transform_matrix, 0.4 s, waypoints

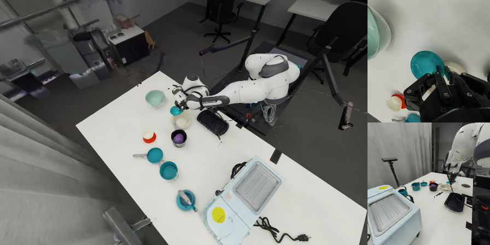R 478 -321 78, 12 -18 -98, -56 80 -21, 17. Camera 970 154 990, -39 -36 -85, -67 74 -1
matrix: -0.820 -0.560 0.120 0.478 -0.572 0.801 -0.176 -0.321 0.002 -0.214 -0.977 0.078; gripper: 0.017

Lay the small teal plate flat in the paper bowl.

matrix: -0.831 -0.550 0.081 0.498 -0.556 0.823 -0.115 -0.260 -0.003 -0.141 -0.990 0.094; gripper: 0.000
